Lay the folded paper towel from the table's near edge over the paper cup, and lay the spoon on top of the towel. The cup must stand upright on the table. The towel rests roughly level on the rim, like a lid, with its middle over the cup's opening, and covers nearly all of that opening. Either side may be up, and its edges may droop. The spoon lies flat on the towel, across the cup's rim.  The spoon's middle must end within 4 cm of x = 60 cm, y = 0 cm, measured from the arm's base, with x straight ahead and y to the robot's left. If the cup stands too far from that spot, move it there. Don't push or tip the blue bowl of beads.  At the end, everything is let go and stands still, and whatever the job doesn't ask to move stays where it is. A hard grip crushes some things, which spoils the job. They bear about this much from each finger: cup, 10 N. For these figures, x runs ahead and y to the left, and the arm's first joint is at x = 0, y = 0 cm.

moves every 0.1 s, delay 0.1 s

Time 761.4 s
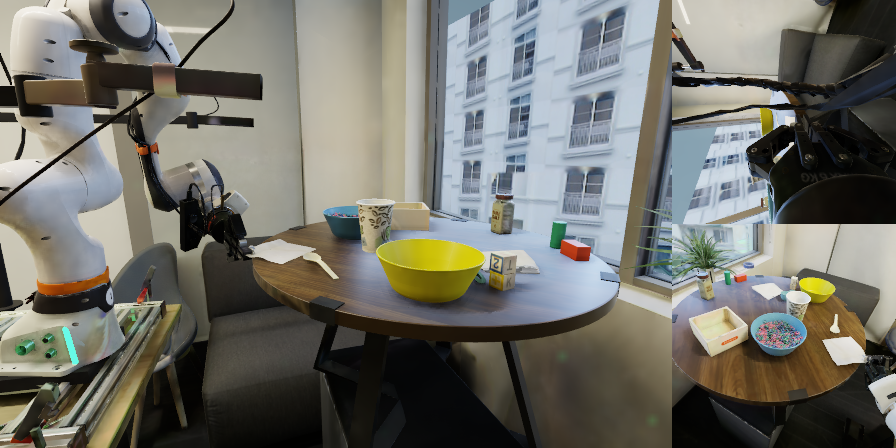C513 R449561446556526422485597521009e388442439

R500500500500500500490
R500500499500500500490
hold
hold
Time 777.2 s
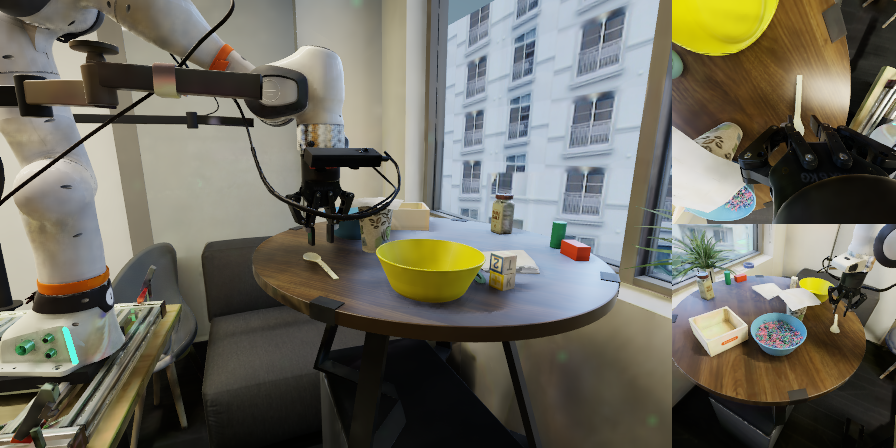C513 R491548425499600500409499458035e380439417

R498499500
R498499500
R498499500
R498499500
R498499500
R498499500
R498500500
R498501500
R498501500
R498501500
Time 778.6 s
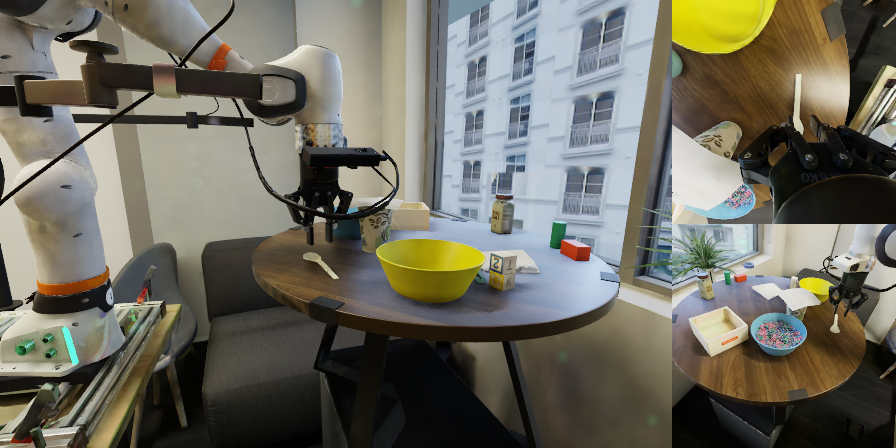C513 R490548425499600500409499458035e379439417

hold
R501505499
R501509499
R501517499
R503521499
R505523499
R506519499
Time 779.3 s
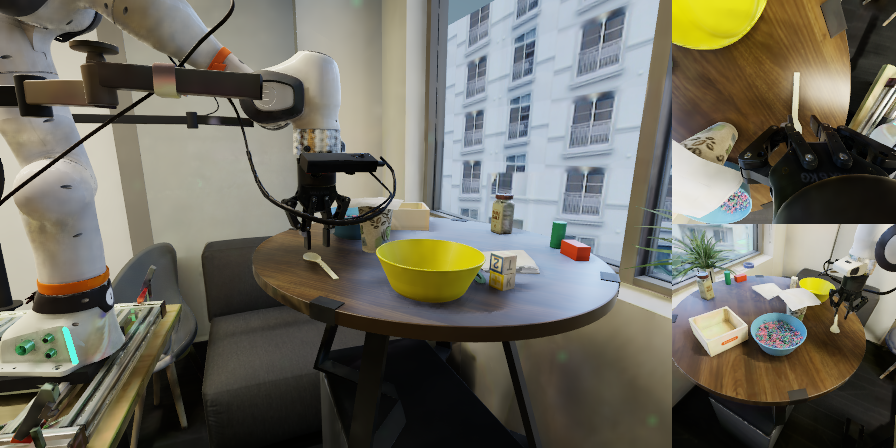C513 R489552425499600500409499458035e379439417

R507518499500501499500
R508516498
R508515498
R508515498
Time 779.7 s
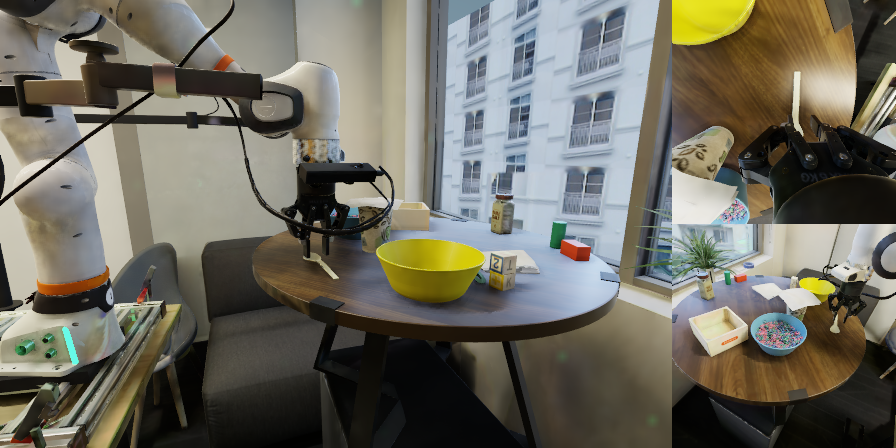C513 R489556425499600500409499459035e381439418

R507515498
R507516498
R507514498
R507511498
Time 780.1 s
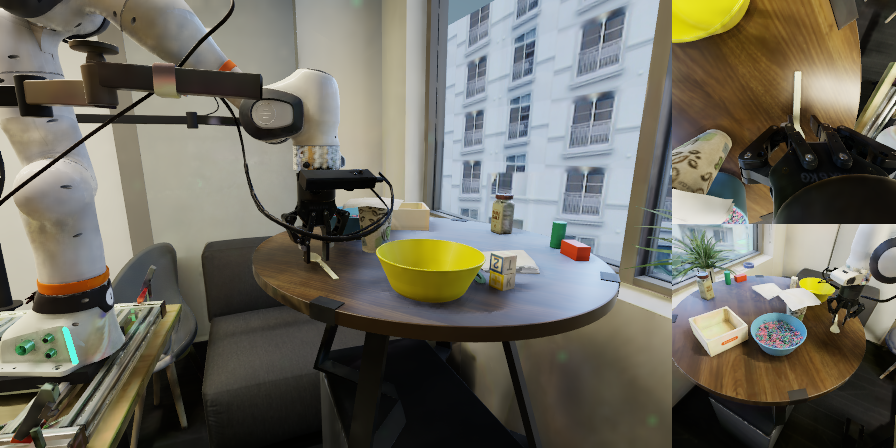C513 R489558425499600500409499459035e382439418

R508508498
R508506498
R508505498
R506504498
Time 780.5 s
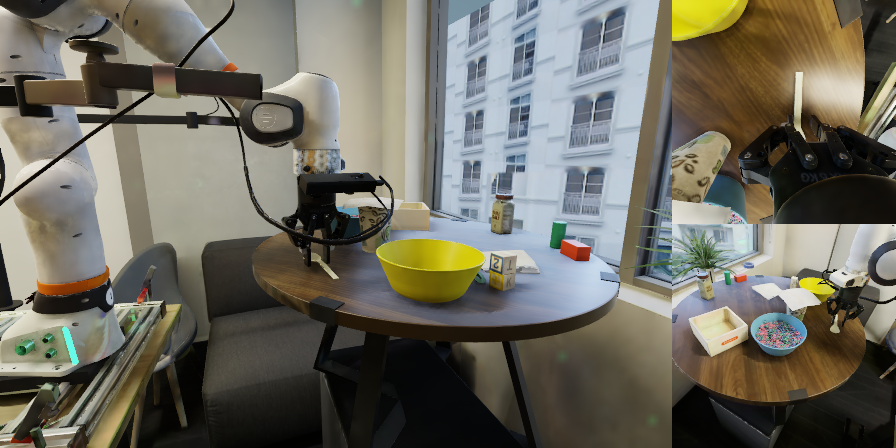C513 R489560425499600500409500459035e383439419

R505503499
R503501500
R503499501
R502498501
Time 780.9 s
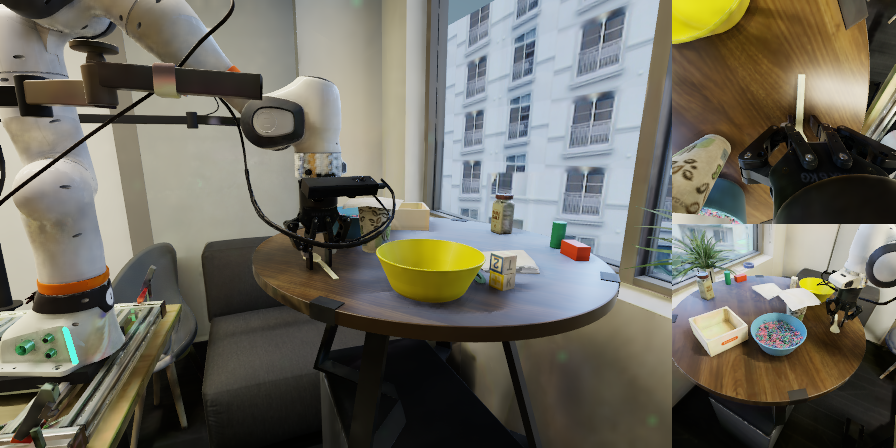C513 R490561425500600500409500459035e384440419

R502498501
hold
hold
hold
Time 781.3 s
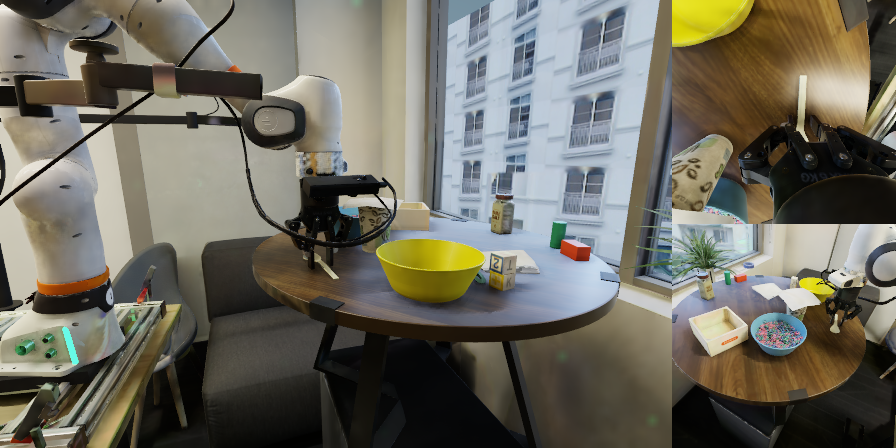C513 R491560425500600500409500459035e385440420

hold
hold
R499500500500501500464
R499499499500501500464
R499499499500501500468
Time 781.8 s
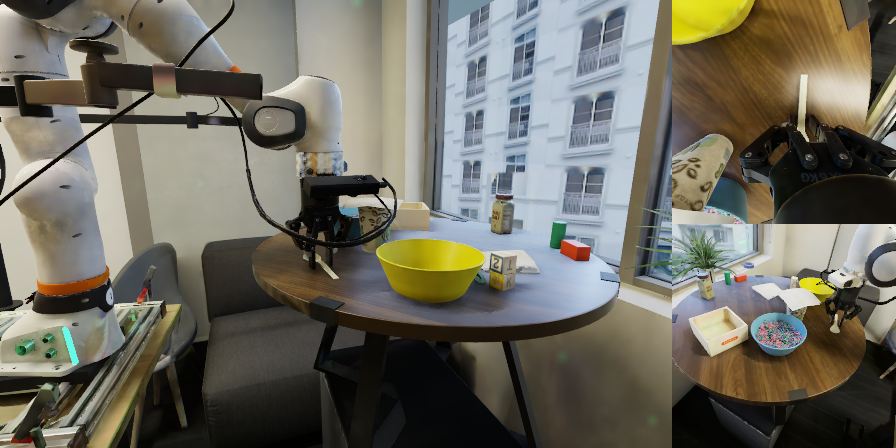C513 R491560425500600500409500459022e385440420

R499499500500501500478
R499499500500501500488
R499499500500501500488
R499500500500501500488
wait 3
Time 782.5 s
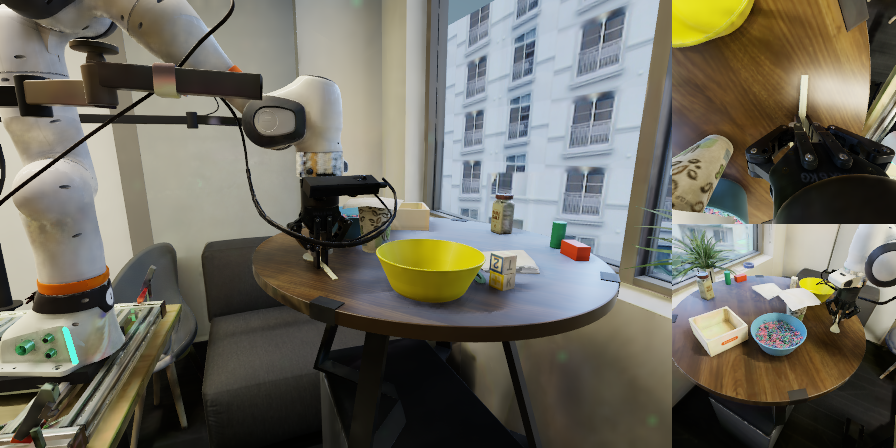C513 R491560425500600500408500460011e385440420

hold
R500490501
R500480502
R502459504
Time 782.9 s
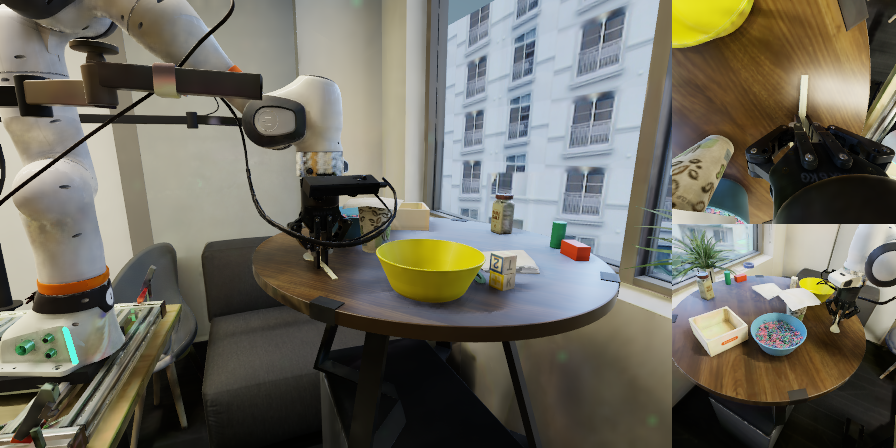C513 R491559425500600500408500460011e384440419

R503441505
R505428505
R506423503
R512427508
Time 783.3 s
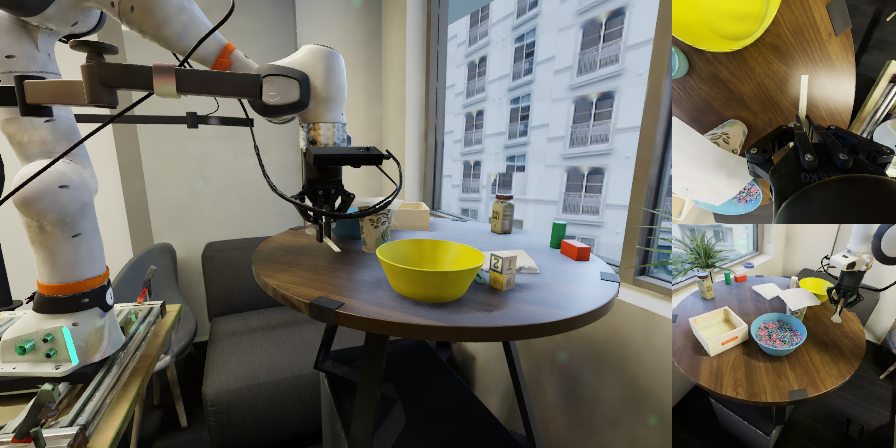C513 R493542428500600502408501460007e380439418

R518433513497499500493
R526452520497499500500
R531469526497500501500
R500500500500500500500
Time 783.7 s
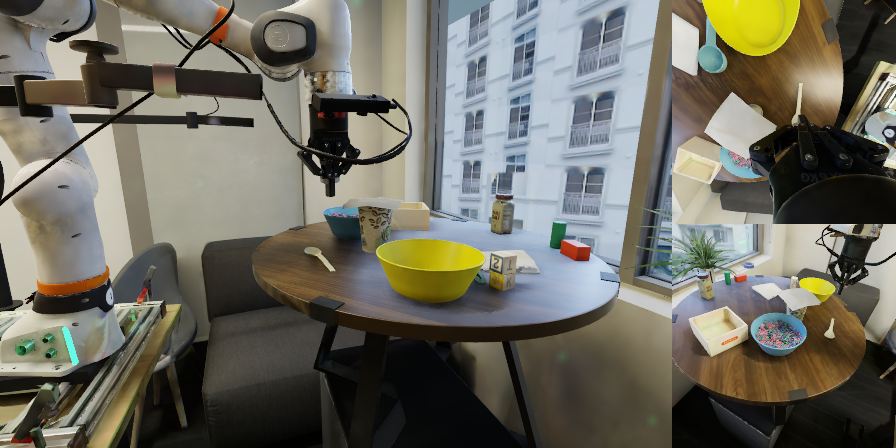C513 R497523434502600502409503460000e377439418

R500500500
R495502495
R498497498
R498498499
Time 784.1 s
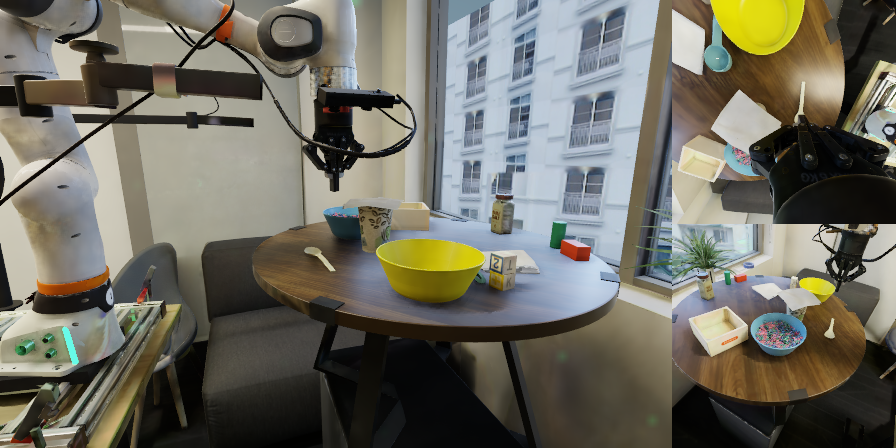C513 R498523434501600502408502460000e379439419

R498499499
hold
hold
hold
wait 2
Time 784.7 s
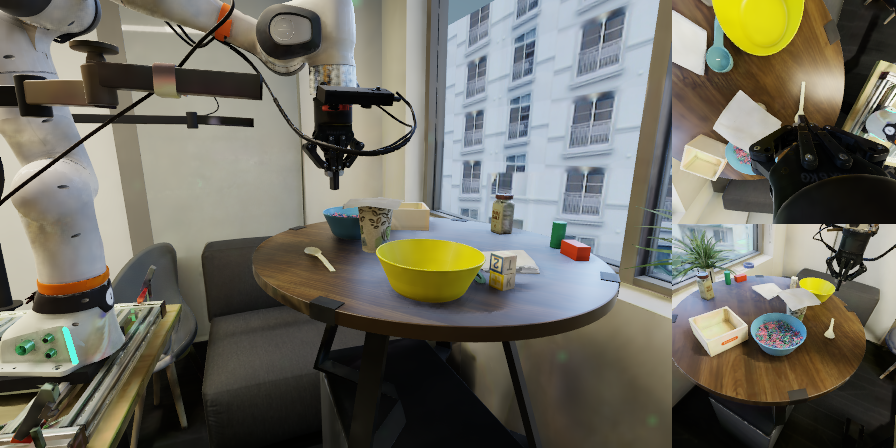C513 R498522434501600502408502461000e378439418

hold
hold
hold
hold
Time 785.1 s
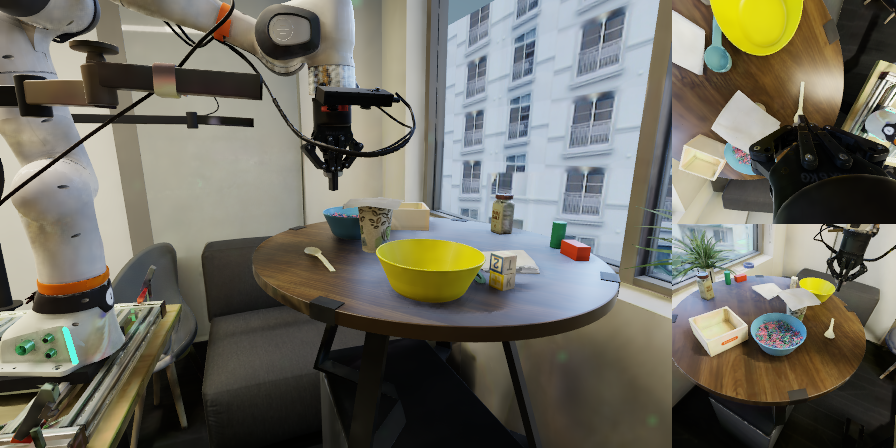C513 R497523434501600502408502460000e378439418

hold
hold
hold
hold
R499508500501500500536
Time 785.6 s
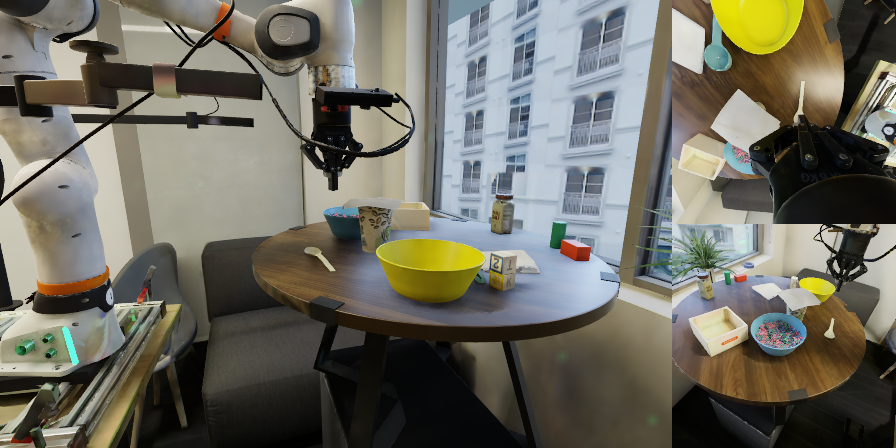C513 R497523434501600502408502460000e378439418

R497515499502501501536
R493529499504502502532
R492539498506503502523
R494540498506503502514
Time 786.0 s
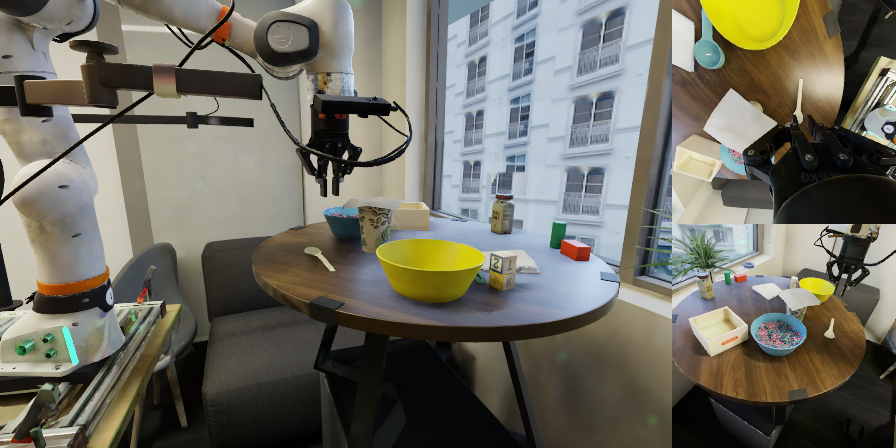C513 R494529434498600506408501461030e378439418

R494543497506503501505
R494545497505503501500
R496542496504502501500
R497542496
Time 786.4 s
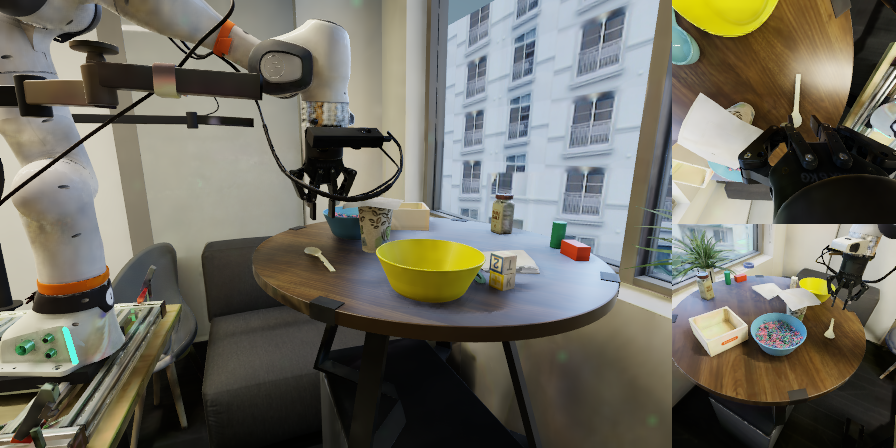C513 R490541434495599513407500463035e379439417

R500539496
R503533496
R505529496
R506525496
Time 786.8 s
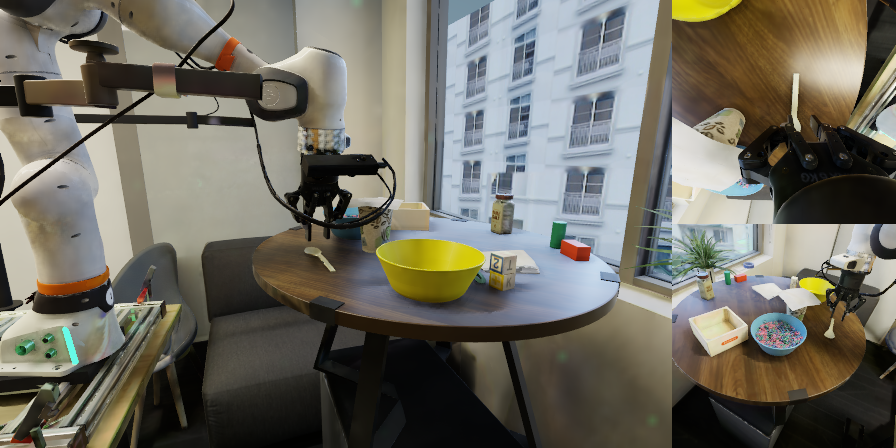C513 R489550434495599514407500463035e381439418

R507522495
R507516495
R507515495
R507513496
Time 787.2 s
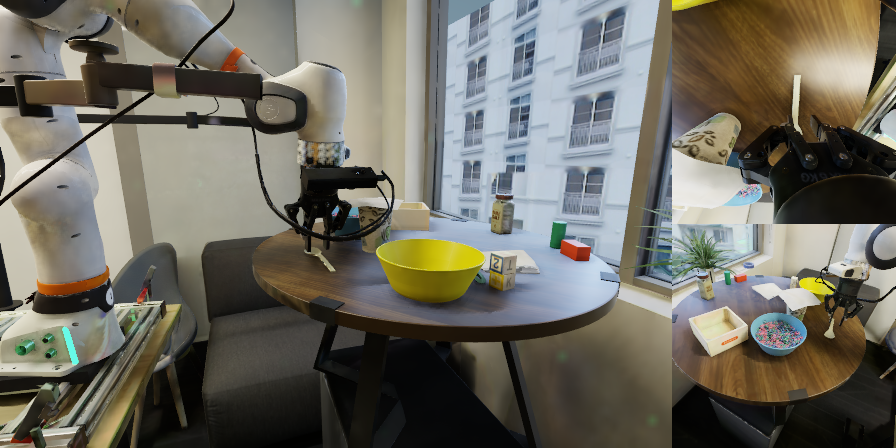C513 R489555434495599514407500463035e383439419

R507514496
R507515496
R507515496
R507514495
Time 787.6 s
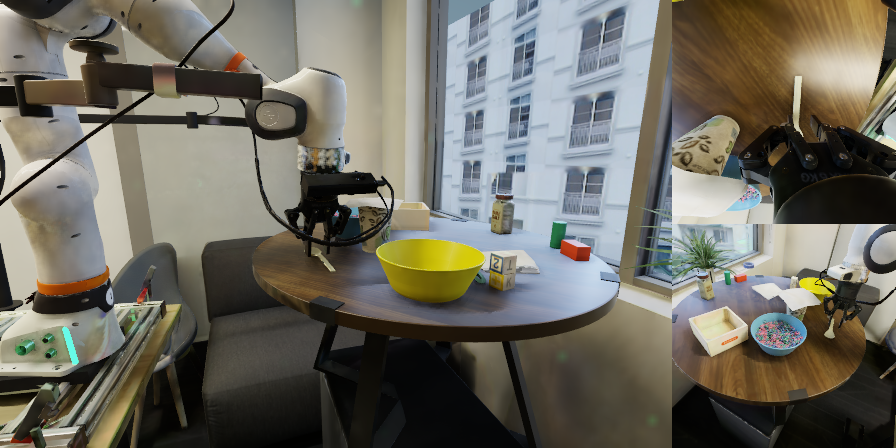C513 R489557434495599514407500463035e384440420

R507511495
R507508495
R507506496
R506505496
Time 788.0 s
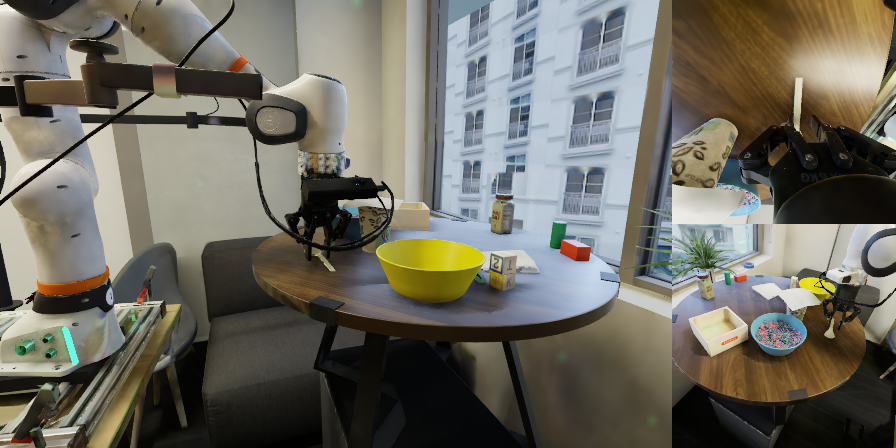C513 R489559434495599514407501464035e386440421

R505505497
R504503499
R502502500
hold
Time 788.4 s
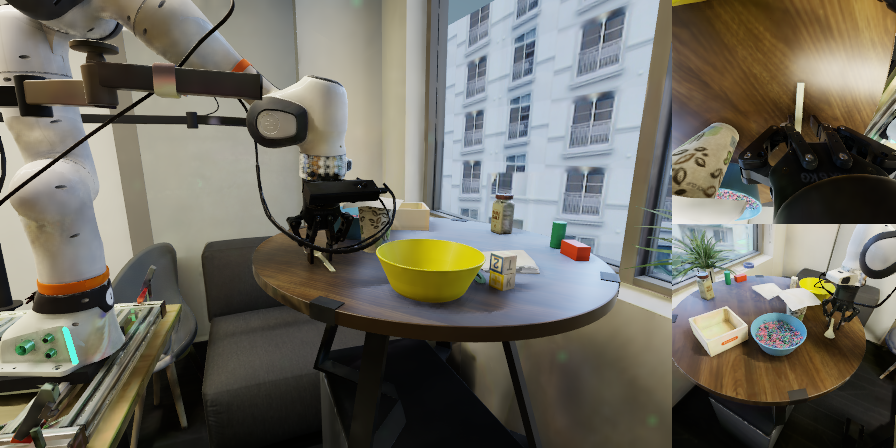C513 R490560433496599513407501464035e386440421

hold
R501498501
R501498500
R501498500
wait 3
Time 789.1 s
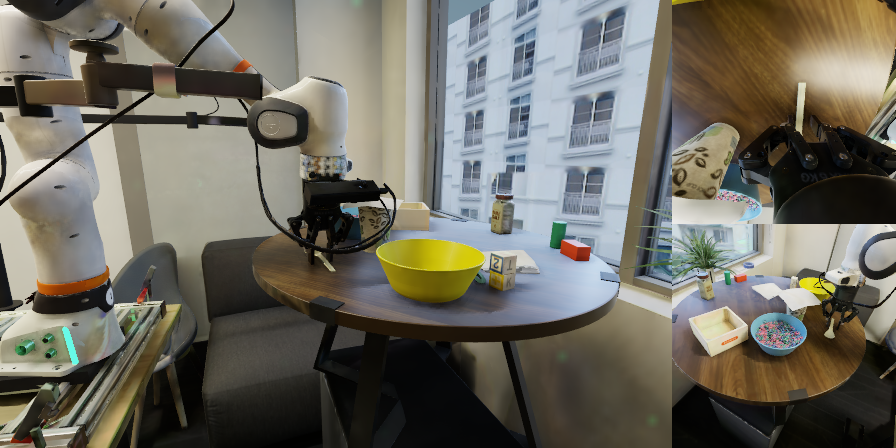C513 R490560433496599513407501464035e387440421

hold
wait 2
R499501500500500500464
R499502500500500500464
R499502500500500500468
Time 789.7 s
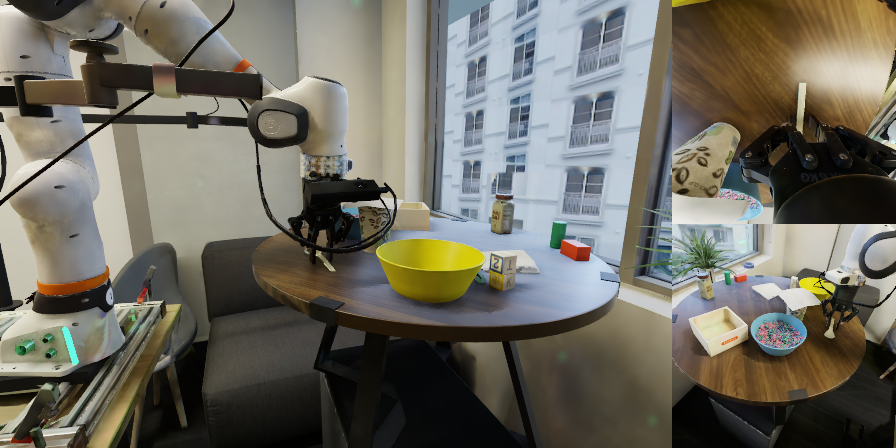C513 R491560433496599513407501464022e387440421

R499502500500500500478
R499502500500500500487
R499502500500500500490
R499502500500500500490
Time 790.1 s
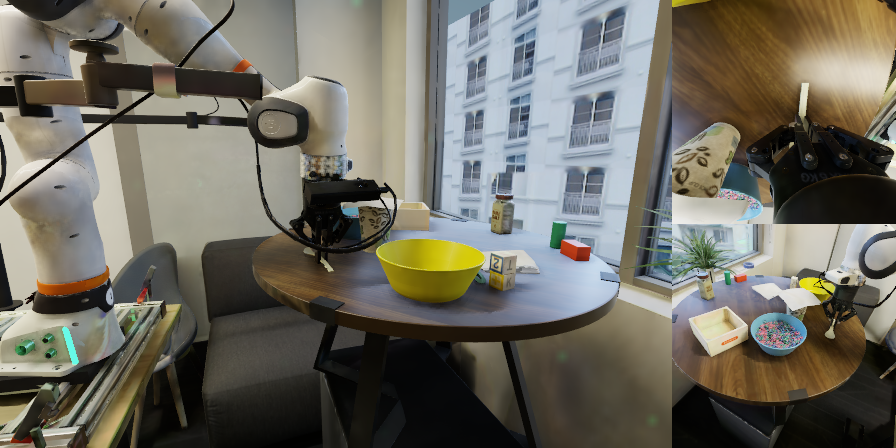C513 R491560433496599513407501464010e386440421

R499502500500500500490
R499502500
R499502500
R499502500
R499502500
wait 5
R500493501
R501484501
R503464502
R505444503
R506427503
R506418501
R509418501
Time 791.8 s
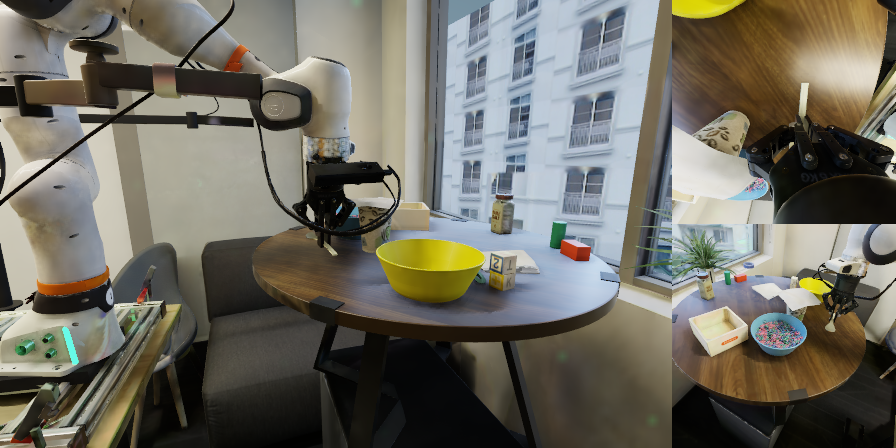C513 R493547436497599516407503463010e383439420

R512421503497502501490
R523433509497502502490
R533443514496502502490
R541462518496502502490
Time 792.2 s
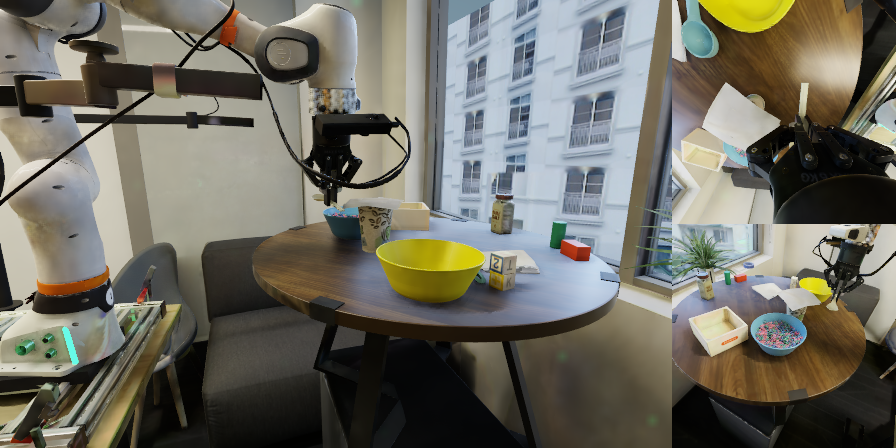C513 R498527439498599517408505462010e382439420

R546479522496502503490
R544490522497502504490
R543497521497503504490
R539498519498503503490
